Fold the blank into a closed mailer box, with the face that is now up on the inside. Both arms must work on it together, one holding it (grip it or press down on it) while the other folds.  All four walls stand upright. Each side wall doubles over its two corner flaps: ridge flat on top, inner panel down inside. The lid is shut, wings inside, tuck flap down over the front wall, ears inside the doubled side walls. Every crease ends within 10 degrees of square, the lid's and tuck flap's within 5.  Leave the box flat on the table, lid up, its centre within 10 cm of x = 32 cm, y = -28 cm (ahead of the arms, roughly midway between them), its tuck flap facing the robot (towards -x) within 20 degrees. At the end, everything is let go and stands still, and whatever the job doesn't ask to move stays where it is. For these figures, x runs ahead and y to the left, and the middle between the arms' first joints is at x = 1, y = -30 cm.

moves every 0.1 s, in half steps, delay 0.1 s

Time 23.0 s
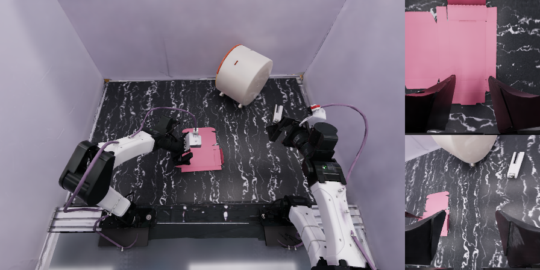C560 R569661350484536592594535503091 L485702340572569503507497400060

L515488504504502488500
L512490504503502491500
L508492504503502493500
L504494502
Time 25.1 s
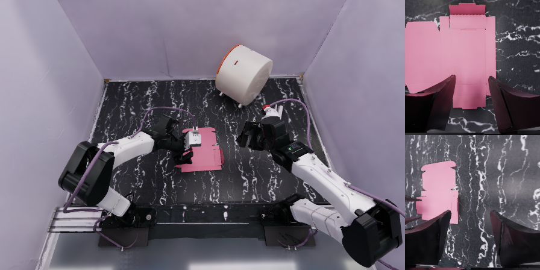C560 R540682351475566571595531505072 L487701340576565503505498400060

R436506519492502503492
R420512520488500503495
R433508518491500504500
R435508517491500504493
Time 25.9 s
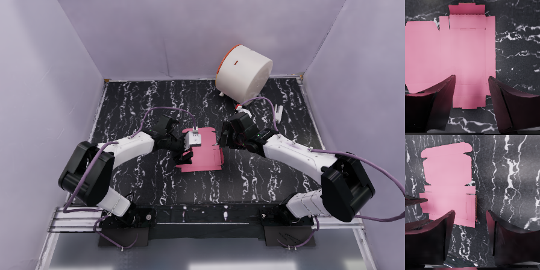C560 R520693353473578557595530504058 L487701340576565503505498400060

R449504510492500503493
R450504507492498503495
R457508500489496502500
R463506498491498501500
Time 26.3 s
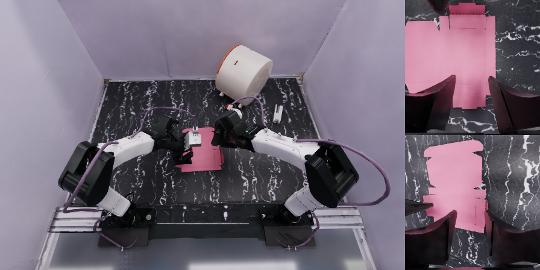C560 R514695355472580553595531504051 L487701340576565503506498400060

R467502498491498501500
R471500496491498501500
R474502493491498501500
R477502494493498500500
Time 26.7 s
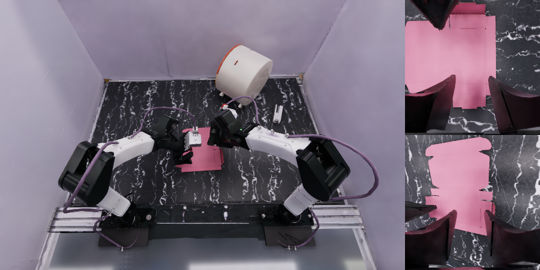C560 R510697356471581551595531503051 L487701340575566503506498400060

R476504492492496498500
R478500493493496500500
R483498492494498499500
R489494491
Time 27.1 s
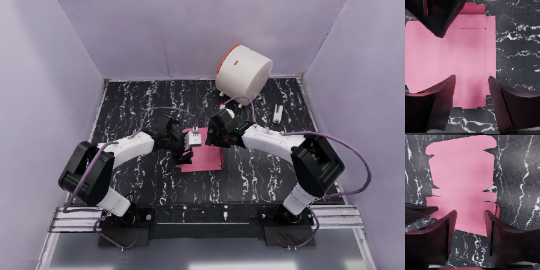C560 R508698356471582549595531503051 L487701340575566503506498400060

R490494492
R491492494
R492494496
R494496494
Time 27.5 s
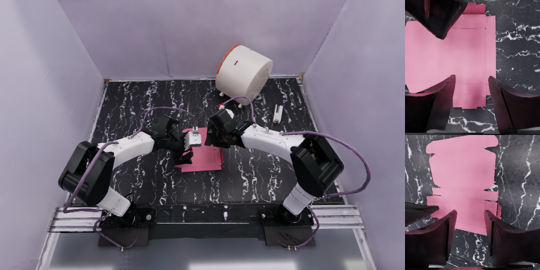C560 R507697355471583548595531503051 L487701340575566503506498400060

R497500495
hold
hold
hold
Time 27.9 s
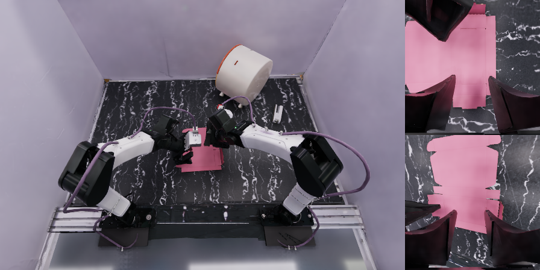C560 R507698355471583547595531503051 L487701340575566503506498400060

hold
hold
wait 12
R482510498494496513483 L507502478508498497490
R464520493487494528483 L514502457514498496490
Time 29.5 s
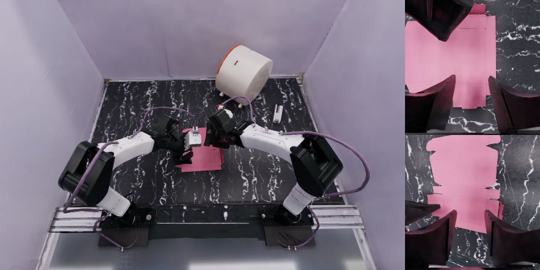C560 R507697355471583547595531503046 L487701340575566504506499400058

R447532489481490539471 L520506436520496494483
R443542483477490544482 L525504426522496493489
R444550477473490547471 L522516457517492493493
R447546478474490548482 L512526485509490496500
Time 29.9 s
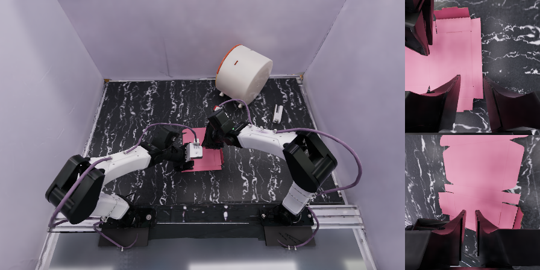C560 R498702353455580539588547504010 L490702329577563508503509401041

R458528484481492539491 L504526507503490498500
R468524485487494528500 L502522506499492498500
R477520487493496519500 L500520500497494499500
R482528483495498511500 L497520495496494501500
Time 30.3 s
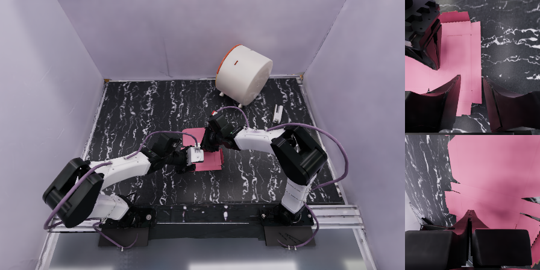C560 R492706353443575534580560503000 L491702331578561513506513401041

R491536482494498506500 L494522492494496502500
R496530479495498503500 L493522490494496502500
R499528481 L494520492494496502500
R503528483 L497510495
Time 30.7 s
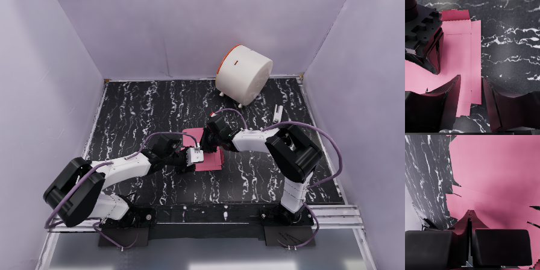C560 R491708352442574533579561502000 L490704330577562513508511401041

R504528485 L502502499
R508534483
R508534483
R508530483
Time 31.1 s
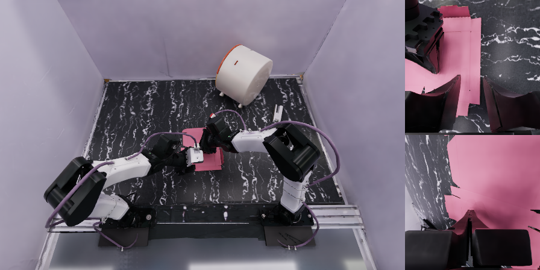C560 R490711353441574534579562502000 L490705330577562514509511401041

R508526483
R508520483
R508518483
R508518483
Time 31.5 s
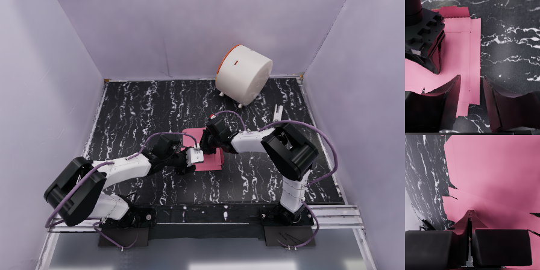C560 R490711353441574534579562502000 L490705330577562514509511401041

R509518482
R508516483
R506510487
R507512488
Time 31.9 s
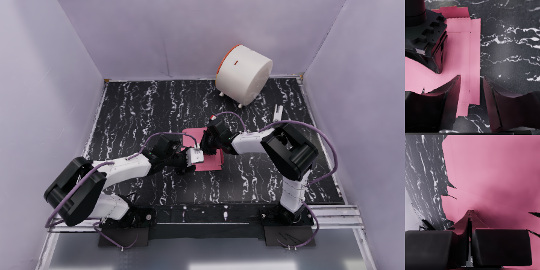C560 R490712352440573534578563503000 L490705330577562514509511401041

R507512488495498496500
R507510488495498496500
R508510490495498496500
R508510490495500496500
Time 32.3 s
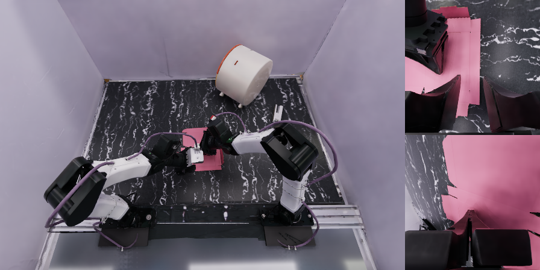C560 R490712352440573533577563503000 L490705330577562514509511401041

R507510493495500496500
R507510493
R507510493
R508510494
R508510494
R507510496
R507510496
R507508496
R507508496
R505506497
R505506497 L498510501
R505506497 L499518503
R505506497 L499522503
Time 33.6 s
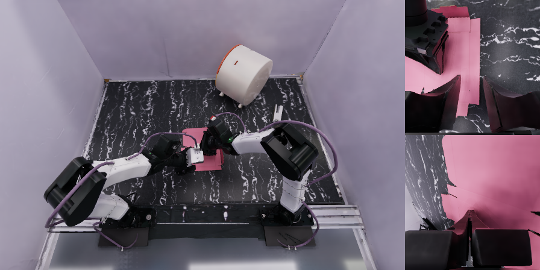C560 R490712351440573533577563502000 L490705330577562513509510401041

R505506497 L501524504
R505506497 L502518506
R505506497 L506510508
R505506497 L506510508505500497500
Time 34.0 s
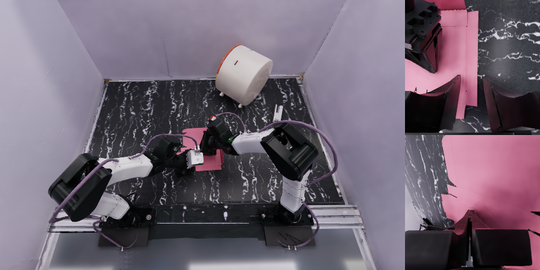C560 R490712351440573533577563502000 L490709329576563512509509401041

R505506497 L504512509
R505506497 L503512508
R505506497 L502510506
R505506497 L504502507
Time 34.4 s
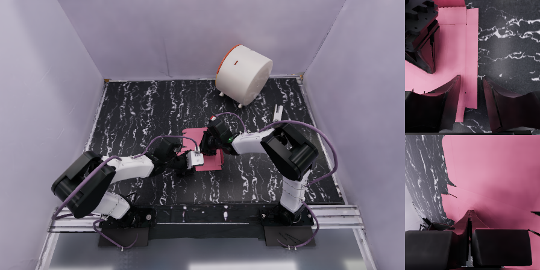C560 R490712351440573533577563502000 L490711329577563512509509401041

R505506497 L503502508
R505506497 L502502506
R505506497 L502502506
R505506497 L501502504
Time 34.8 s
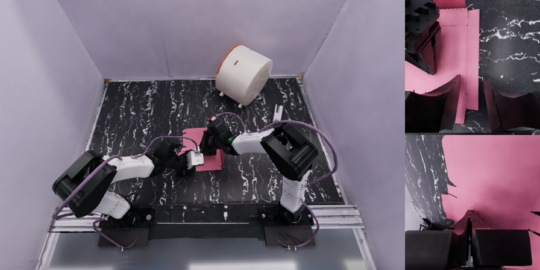C560 R490712351440573533577563502000 L490711330577562513509510401041

R505506497
R505506497
R505506497
R505506497 L497502499
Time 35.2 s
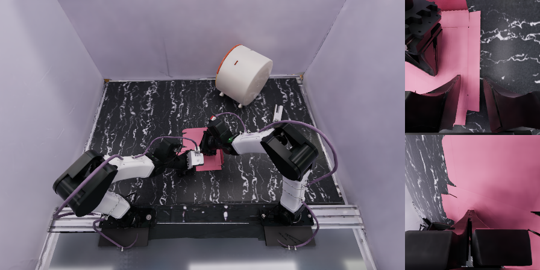C560 R490712351440573533577563502000 L491711330578562514509511401041

R505506497 L497502499
R505506497 L497502499
R505506497
R505506497
R505506497
R505506497
R505506497
R505506497
R505506497
R505506497
R505506497
R505506497
R505506497
R505506497
R505506497
R504510495 L498504501
R503512493 L498506504
R503512493 L497506509
R503512493 L498506511
R503512493 L498506516
R503512493 L498506518
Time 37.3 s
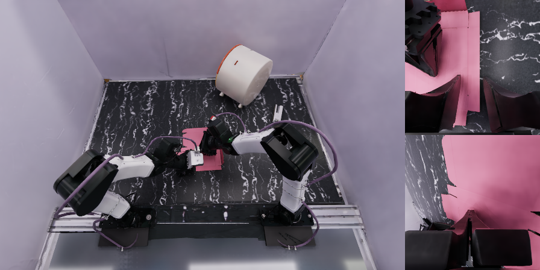C560 R490712351440573533577563502000 L491711330579561512507510401041

R503512493 L499504520
R503512493 L497504521
R503512493 L496504519
R503512493 L495504518
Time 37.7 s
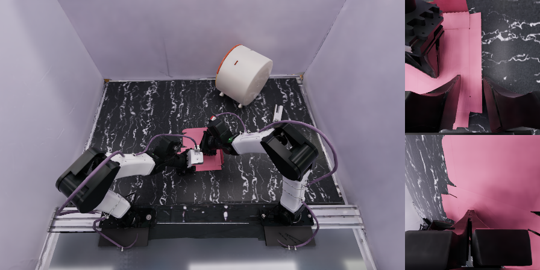C560 R490712351440573533577563502000 L491711331579560510506509401041

R503512493 L496504515
R503512493 L496504515503496505500
R503512493 L496504515503496505500
R503512493 L496504515503496505500
R503512493 L496504515503496505500
R503512493 L496504515503496505500
R503512493 L495504518503496505500
R503512493 L495504518503496505500
R503512493 L496502519503496505500
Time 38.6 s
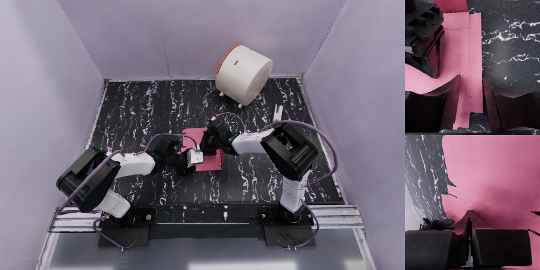C560 R490712351440573533577563502000 L491711331579560510506509401041

R503512493 L494502521503496505500
R503512493 L494502521502496503500
R503512493 L496502519504496502500
R503512493 L495502518505496504500
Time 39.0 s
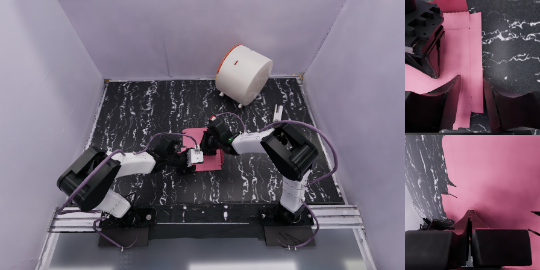C560 R490712351440573533577563502000 L491711331579561509505508400041

R503512493 L495502518505494504500
R504512495 L495502518505494504500
R503512493 L495502518505494504500
R503512493 L495502518505494504500
R503512493 L495502518505494504500
R504512495 L495500518505494504500
R504512495 L495498518505494504500
R503512493 L495496518505494504500
R503512493 L495496518505494504500
R503512493 L495494518505494504500
R503512493 L495492518505494504500
R503512493 L495488518505494504500
R503512493 L494484521505494504500
R503512493 L496482522505494504500
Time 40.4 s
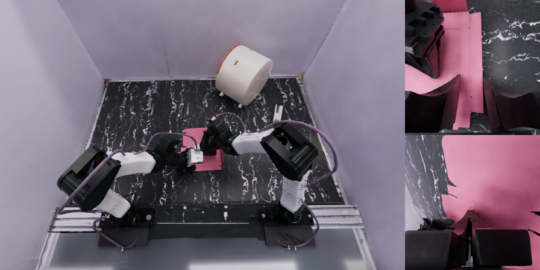C560 R490712351440573533577563502000 L491711331579561509505508400041

R503512493 L496478522507496503500
R503512493 L497474524506496501500
R503512493 L498470526507496500500
R504512495 L501470526508494497500
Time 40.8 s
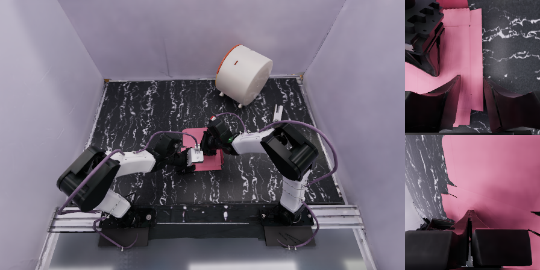C560 R490712351440573533577563502000 L490711331577564508505507400041

R504512495 L503470527509496496500
R504512495 L506470527511496495500
R504512495 L508470526511496495500
R504512495 L508470526511496495500
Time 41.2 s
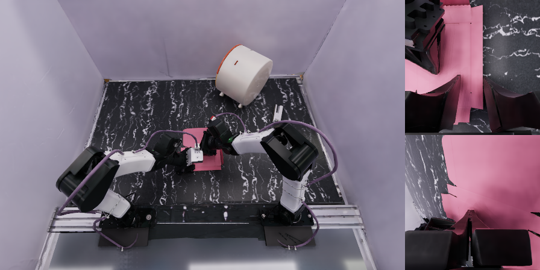C560 R490712351440573532577564502000 L489711331576564508506506400041

R504512495 L508470526510496493500
R504512495 L511470527510496493500
R504512495 L511474524510498493500
R504512495 L510478522508498494500
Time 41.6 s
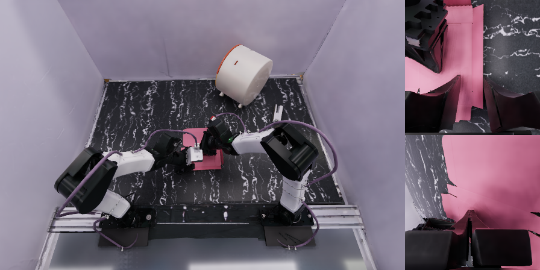C560 R490712351440573532577564502000 L489709333576564510507508401041

R504512495 L510486515507500496500
R504512495 L507494500
R504510495 L506500491
R504512495 L503502491
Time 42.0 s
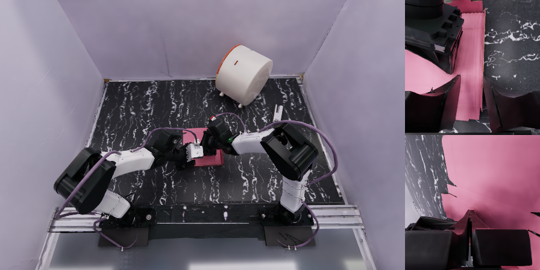C560 R490712351440573532577564502000 L490707336577563514509512401041

R504512495 L503502491
R502512496 L502502492
R504512495 L502502492
R504512495 L502502492
R504512495 L502502492
R504512495 L500502493
R504512495 L500502493
R504512495 L500504493
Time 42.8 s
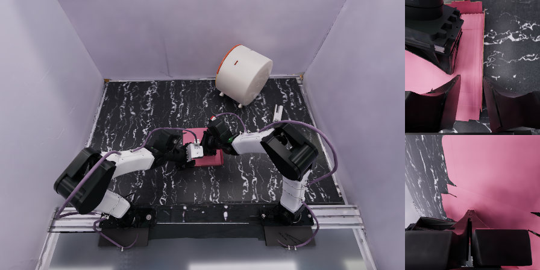C560 R490712351440573532577564502000 L490707336577562514508511401041

R504512495 L499504496
R504512495 L499504496
R504512495 L498504497
R504512495 L498504497
R504512495 L494506492499500498490
R504512495 L489508488501502497490
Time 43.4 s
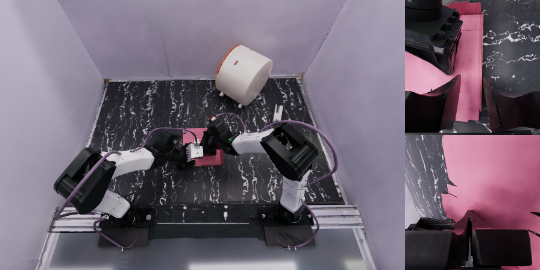C560 R490712351440573532577564502000 L490707335577562513508511401039

R504512495 L487508484501502494482
R504512495 L488502489503502493489
R504512495 L492496496504502492492
R504512495 L493496500504502492489
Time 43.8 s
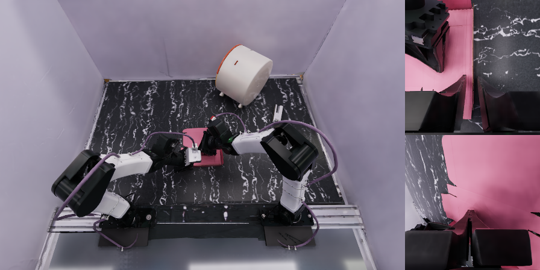C560 R490712351440573532577564502000 L488709331579561511506510401021

R504512495 L490498499504502492489
R504512495 L492500498504502495493
R504512495 L493498500
R504512495 L499496506
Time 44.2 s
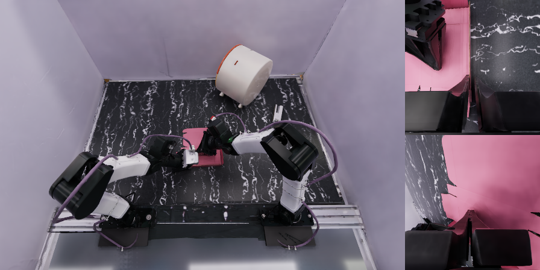C560 R490712351440573532577564502000 L487709330580559510505511401011

R504512495 L499496506503498498490
R504512495 L497498507502498499490
R504512495 L496500505502498499495
R504512495 L498500504
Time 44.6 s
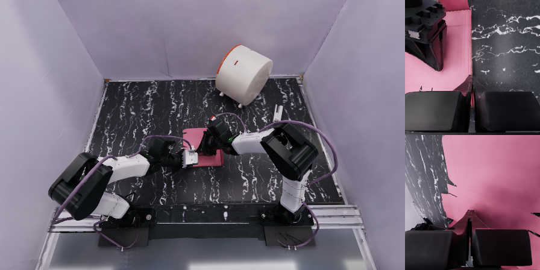C560 R490712351439573532577564502000 L487709331581558511505512401002

R504512495 L498500504
R504512495
R504512495 L498502504
R504512495 L499504503
R504512495 L499504503
R504512495 L499504503
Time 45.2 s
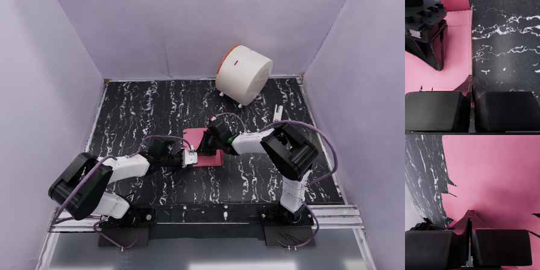C560 R490712351439573532577564501000 L487709331581557511505513401001

R504512495 L499504503
R504512495 L499504503
R504512495 L499504503
R504512495 L499504503
R504512495 L499504503
R504512495 L499504503
R504512495 L499504503
R504512495 L499504503
R503492498 L498504501
R502472499 L498504501
R500452500 L498504501
R499434503 L498504501
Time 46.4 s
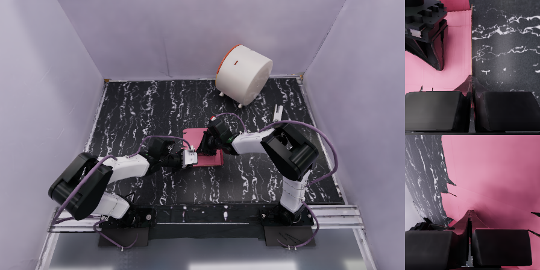C560 R491712350441575530578562500000 L487709331581557511505513401001

R494434509 L498504501
R483436518512498507500 L497504499
R501430526519500504500 L496504498
R520426530525500498500 L496504498
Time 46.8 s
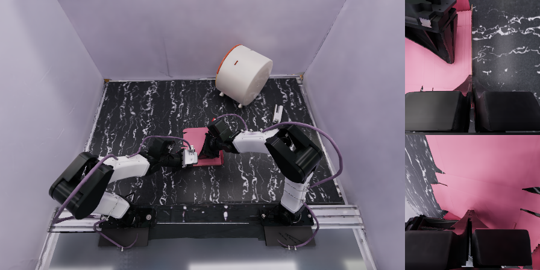C560 R494713346446581524582556495000 L487709332582557512505514401002

R542420530528502491500 L496504498
R552418535532504491500 L498504497
R547424524539506486500 L498504497
R541434511544508480500 L498504497
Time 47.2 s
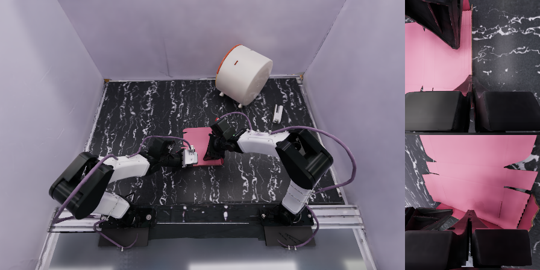C560 R503708343455586525588547498000 L487709332581557512505514401002

R531438499551510476500 L498504497
R520438494553510475500 L498504497
R519436497555512475500 L498504497
R524438501554518476500 L496504498
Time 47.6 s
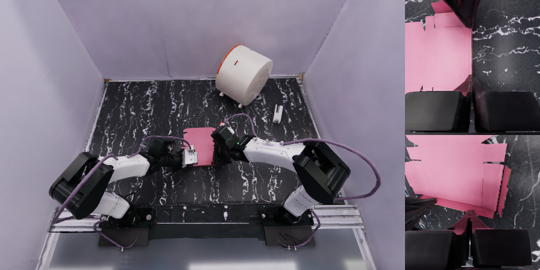C560 R510706335471588538595530505000 L488709332582557512505514401001

R526454492545516477500 L496504498
R519460497538516484500 L496504498
R511466502531516492500 L496504498
R499464517527516501500 L496504498
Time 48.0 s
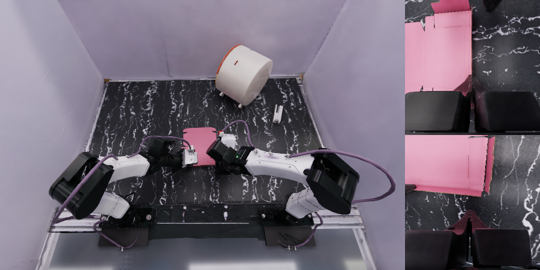C560 R516707327488588546599510507000 L488709332582557512505514401002

R486470529526514509500 L498502497
R475474538524512518500 L498502497
R470480542523510521500 L498502497
R463474542523508523500 L498502497
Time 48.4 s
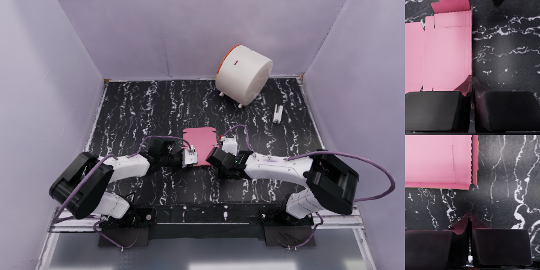C560 R520710325494588547600504505000 L488709332582557512505514401002

R454470547524508525500 L498502497
R453472548524508525500 L498502497
R453476548523508523500 L498502497
R456482546523508523500 L498502497
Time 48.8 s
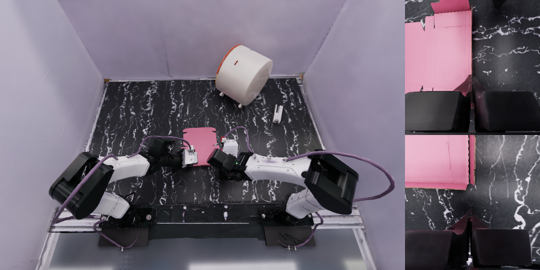C560 R520711325493588547600505505000 L487709332582557512505514401002

R454480547523508523500
R454474547523508523500
R456472546523508523500
R458472545522508522500
